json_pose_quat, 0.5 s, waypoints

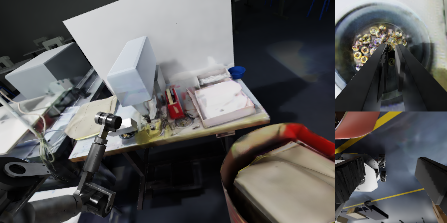R 501 -442 17, -21 2 -98, 0 -100 -2, 72. L 716 640 -6, 44 26 -86, 51 -86 1, 9. Base. Head 30 44. Camera 329 20 590, 61 50 -62, 42 -86 -28
{"right": {"position": [0.501, -0.442, 0.017], "rotation": [0.012, -0.994, -0.003, 0.104], "gripper": 0.072}, "left": {"position": [0.716, 0.640, -0.006], "rotation": [0.067, -0.930, -0.258, -0.254], "gripper": 0.009}, "base": [0.000, 0.000, 0.000], "head": [0.524, 0.769]}

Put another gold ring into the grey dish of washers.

{"left": {"position": [0.713, 0.641, 0.001], "gripper": 0.004}, "head": [0.522, 0.767]}
